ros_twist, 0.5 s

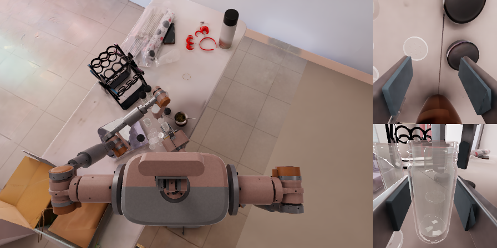R 395 101 55, 83 55 -5, 55 -83 0, 39. L 481 120 65, -1 0 -100, 90 -43 -1, 47. Camera -43 -42 1355, 33 1 -94, 1 -100 -1

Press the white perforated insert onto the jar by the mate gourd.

right_twist: {linear: {x: 0.000, y: 0.000, z: 0.000}, angular: {x: 0.00, y: 0.00, z: 0.00}}
right_gripper: {position: 0.000}
left_twist: {linear: {x: -0.057, y: 0.039, z: -0.053}, angular: {x: 0.00, y: 0.01, z: 0.11}}
left_gripper: {position: 0.047}
